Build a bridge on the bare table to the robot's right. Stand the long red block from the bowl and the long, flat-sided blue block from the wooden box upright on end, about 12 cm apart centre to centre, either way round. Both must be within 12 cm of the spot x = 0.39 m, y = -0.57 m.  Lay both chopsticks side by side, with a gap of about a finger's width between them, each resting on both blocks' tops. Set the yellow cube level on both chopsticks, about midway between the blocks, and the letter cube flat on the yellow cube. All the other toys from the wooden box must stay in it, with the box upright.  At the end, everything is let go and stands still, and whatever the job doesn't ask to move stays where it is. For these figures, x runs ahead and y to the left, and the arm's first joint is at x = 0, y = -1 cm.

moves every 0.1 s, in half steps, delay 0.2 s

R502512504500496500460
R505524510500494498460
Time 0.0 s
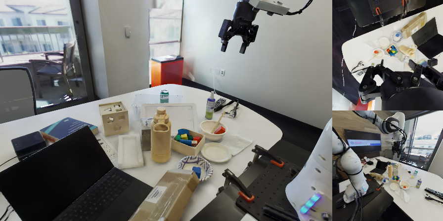C527 R561534434487599500408488462088e614445325

R508552521500486496460
R513572533500478494468
R513574535500478494478
R515580539502476494488
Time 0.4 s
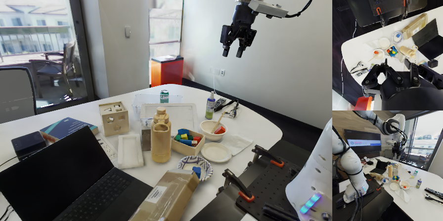C527 R562537435488599499409489460059e613444327

R513582541502474494500
R515586543501472492500
R513566535502478494500
R511568535502478494500
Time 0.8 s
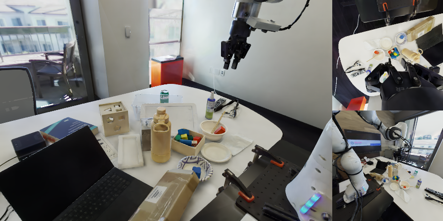C527 R564549439491600496414490451042e609443335

R511570539504476494500
R513578543504472494500
R511562537502478494500
R511566539502478494500
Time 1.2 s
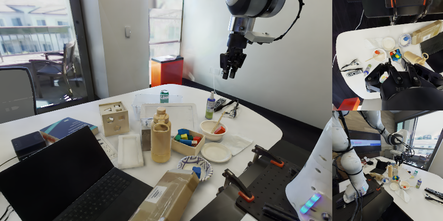C527 R566560443494600495419492442042e604443343

R511570543502476494500
R512578549502472494500
R507560544502478494500
R505566546500478494500
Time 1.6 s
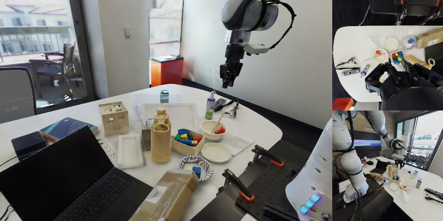C527 R568571446498600495425495434042e599444351

R506570550500476496500
R508580554502474496500
R505564546502480498500
R508568548500480496500
